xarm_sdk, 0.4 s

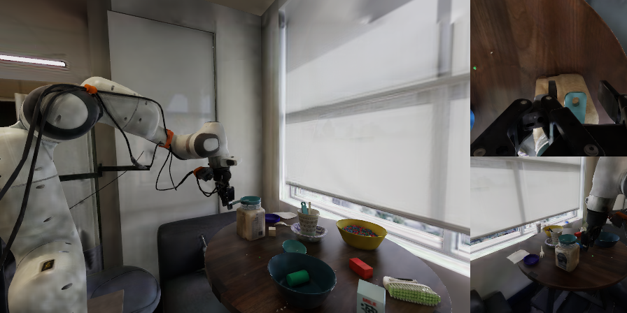R 505 197 154, 17 1 -99, 0 100 0, 48. Camera 174 -550 411, 44 89 -6, 90 -45 -1
arm.set_servo_cartesian([504.9, 197.2, 153.9, 179.7, 9.6, -179.8])
arm.set_gripper_position(462)

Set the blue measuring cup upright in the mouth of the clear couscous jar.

arm.set_servo_cartesian([508.2, 195.3, 155.4, 179.5, 9.7, -180.1])
arm.set_gripper_position(455)
